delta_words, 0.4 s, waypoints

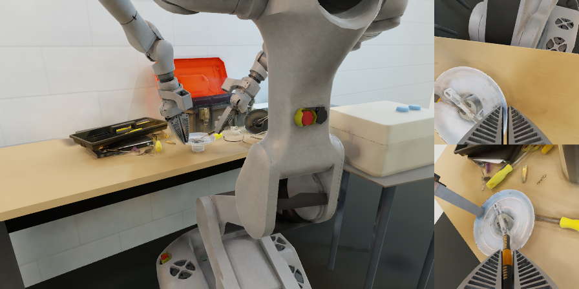R 6 325 1078, -57 77 -30, 24 50 83, 15. L -126 347 1016, 18 97 16, -73 24 -64, 6. Camera 406, 0 34 94, 100 0 0

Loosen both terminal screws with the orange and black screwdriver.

R up 2 away 2 tipaway 1 cw 1 close 15 L away 1 ccw 1 close 6
